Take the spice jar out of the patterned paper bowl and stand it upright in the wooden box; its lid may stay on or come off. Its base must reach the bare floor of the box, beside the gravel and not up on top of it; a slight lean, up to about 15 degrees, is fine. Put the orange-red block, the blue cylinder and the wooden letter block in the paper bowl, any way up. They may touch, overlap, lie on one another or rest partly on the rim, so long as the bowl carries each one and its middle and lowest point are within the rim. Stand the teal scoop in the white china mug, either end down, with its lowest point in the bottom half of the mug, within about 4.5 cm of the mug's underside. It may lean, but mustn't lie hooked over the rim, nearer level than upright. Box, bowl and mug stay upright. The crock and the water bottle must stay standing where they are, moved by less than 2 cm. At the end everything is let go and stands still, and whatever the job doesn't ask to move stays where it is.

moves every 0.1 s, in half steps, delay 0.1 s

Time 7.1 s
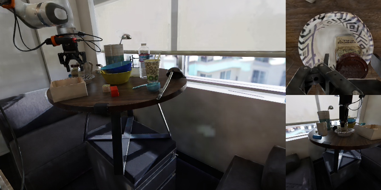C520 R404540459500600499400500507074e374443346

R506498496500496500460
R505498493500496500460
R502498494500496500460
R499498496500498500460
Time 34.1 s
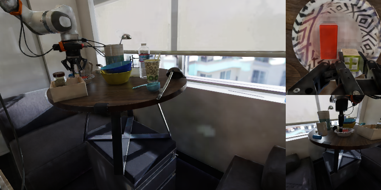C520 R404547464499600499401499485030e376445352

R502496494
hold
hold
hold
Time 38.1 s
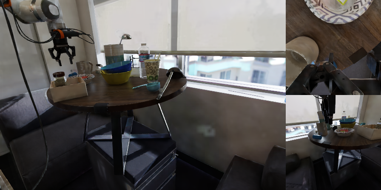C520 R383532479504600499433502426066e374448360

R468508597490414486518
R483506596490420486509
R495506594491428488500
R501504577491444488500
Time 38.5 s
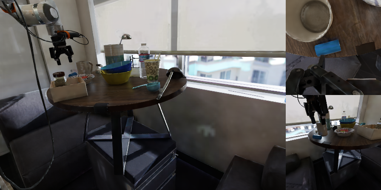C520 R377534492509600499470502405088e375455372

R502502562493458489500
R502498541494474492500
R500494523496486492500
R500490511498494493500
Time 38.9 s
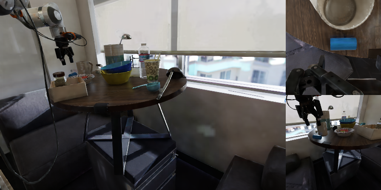C520 R377535500511599499491500400088e375461381

R501490504498498493500
R500490500498498493500
R499492497496498492500
R498494499498500493500
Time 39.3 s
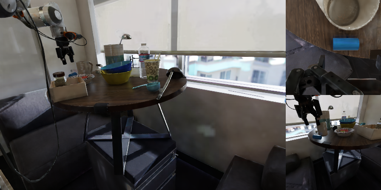C520 R378535501511599499492500400088e375463382

hold
hold
hold
hold
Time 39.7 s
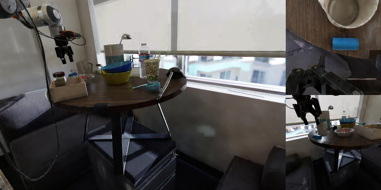C520 R377534501514599499494499400088e375463382

hold
hold
hold
R503528499
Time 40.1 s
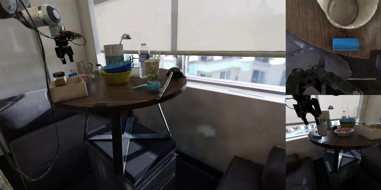C520 R377534501514599498492500400088e375463383

R507554498
R511590498
R517614500
R520608498
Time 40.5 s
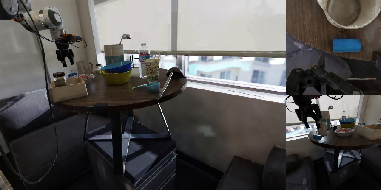C520 R377541501514599497492498400088e375464384

R518590496
R515552495
R510524495
R508506494
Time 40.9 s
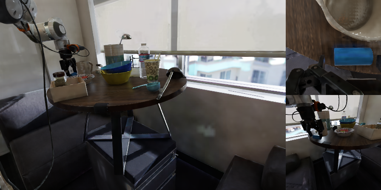C520 R379554502514599496492497400088e376466386

R508500496
R508500494504502499460
R508500494504502499460
R507500492503502499460
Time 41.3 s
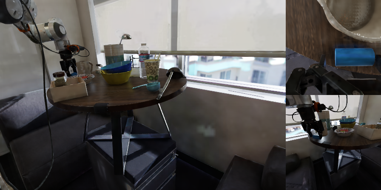C520 R379554502514599497492498400080e377466386

R506498489503500499460
R503496491500500500460
R501496492500500500460
R499498496500500500460
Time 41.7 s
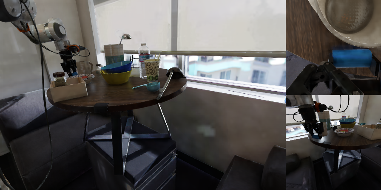C520 R380554501514599498491500400060e377465384

R498498499500500500460
hold
hold
hold
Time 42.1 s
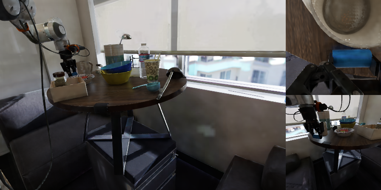C520 R380554501515599498491500400060e376464383

hold
R499478504
R497454503
R489436490502514501490
R480424474504526501490
R469430449508546503490
R460440427509562505490
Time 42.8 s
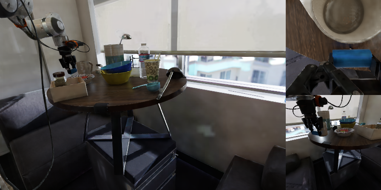C520 R380546501515599501484503401060e376462381

R470456409509574505490
R486464402511582506490
R508470405513584505490
R522474408515586505490
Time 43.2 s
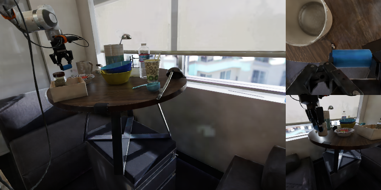C520 R377539491514599501449508414060e374454371

R534476410514586507490
R537478413516586508490
R542480417516586510490
R544482418516586510490
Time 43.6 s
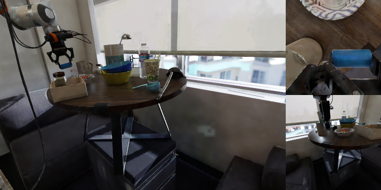C520 R382535480513599502417512445060e372447359

R545484420513586511490
R544486422513586511490
R545488427513586511490
R544488429515586512490
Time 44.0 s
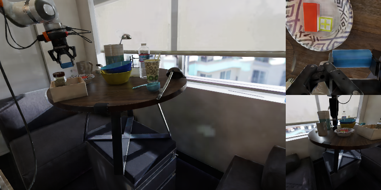C520 R391533469510599504401511487060e372443348

R544490430515586512490
R544492430513584511490
R539496437511574510490
R534500444509564510490
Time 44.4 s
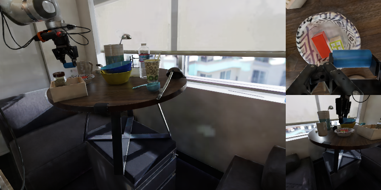C520 R399532459508599507405506531060e371441338

R523508457510550508490
R518514468508540507490
R507528479504528506490
R503540486502518505490
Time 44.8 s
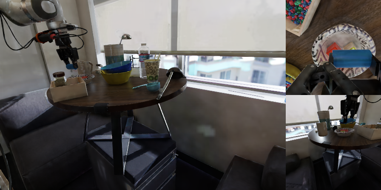C520 R405533453508599509416502555060e370441333

R498548495503510503490
R496554501
R494554504
R495552507
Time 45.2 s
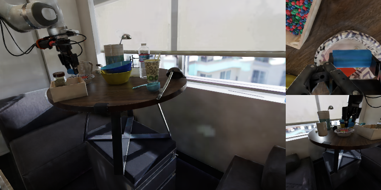C520 R405540450507599510420500560060e369441332

R497536509
R498522512
R500508513
R502502513
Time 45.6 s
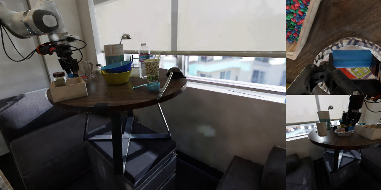C520 R405546450507599510420500560060e370441333

R500502513
R500502511
R500502511
R500502511
R499500510
R499500510
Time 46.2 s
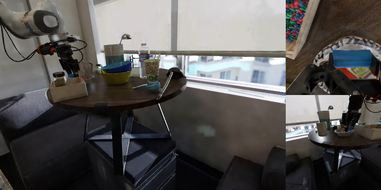C520 R405546450507599510420500560060e370441334

R498498506
R497498501
hold
R499498497
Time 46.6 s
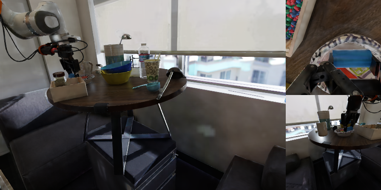C520 R405546452507599510420499560060e370441335

R499498496
R499498496
R499498496
R499498496
R499498496
R499498496
R499498496
R499498496
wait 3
R501496498500500500514
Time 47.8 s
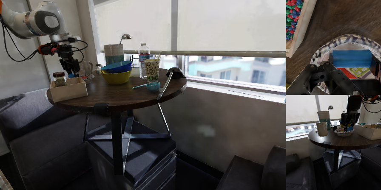C520 R405546452506599509420499560060e370441335

R501498498500500500508
R500498500500500500508
hold
hold
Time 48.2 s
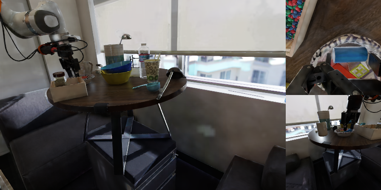C520 R405546451507599510420499560068e370441335

hold
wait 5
R499478497
R497454497
R504434489500502500500
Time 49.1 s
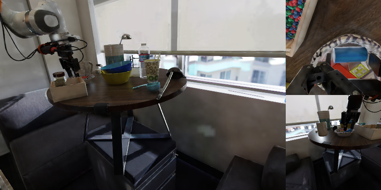C520 R405545451506599509420500560068e370441334

R512424479499506502500
R542432458501516504500
R571446438500524506500
R608464415501536509520
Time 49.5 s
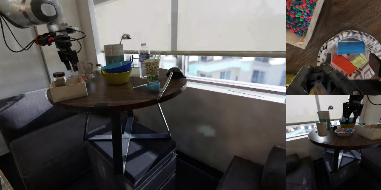C520 R407535448505600508422499563068e369441330

R628476401500542511520
R639486394500548513517
R640492392498550512507
R639498400498554512500
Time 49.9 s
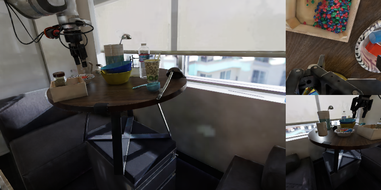C520 R426530434502600507438496578088e369441325

R640498409498556512500
R647498425496558511500
R655500438496562511500
R666506457493564513500
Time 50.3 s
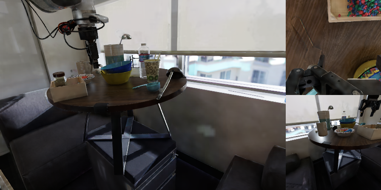C520 R447529419498600507460493591088e371441324

R672514469492564512500
R680518483490566511500
R685520491490566511500
R687522498488566509500
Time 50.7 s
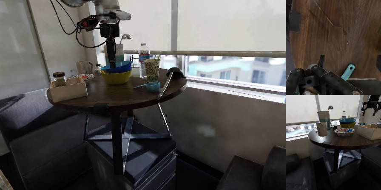C520 R470528411494600507489492599088e380442332

R690522503488566509500
R678522507487560506500
R664522509487554506500
R632520510488544504500
